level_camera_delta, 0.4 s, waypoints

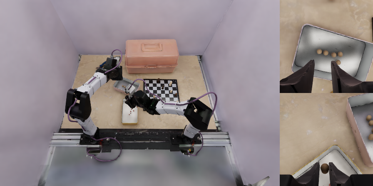R -85 845 396, -75 46 48, 58 9 81, 14. L -144 832 582, 23 76 61, 97 -18 -14, 27. Camera 962, 0 88 48, 100 -1 0

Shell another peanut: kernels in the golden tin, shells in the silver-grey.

R490500630485524486497 L430490400516443462501
